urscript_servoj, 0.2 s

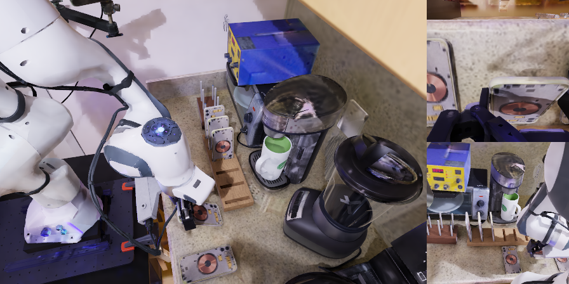R joints -36 -12 21 -168 15 161 -32, 334 -108 68, 7 1 -100, 0 100 1, 76. Camera 324 -455 749, 15 65 -75, 97 -23 0
servoj([-0.6260, -0.2023, 0.3604, -2.9350, 0.2703, 2.8086, -0.5502])
rq_move(24)

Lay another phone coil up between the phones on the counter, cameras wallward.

servoj([-0.6483, -0.0986, 0.3500, -2.9395, 0.2382, 2.9180, -0.5768])
rq_move(146)
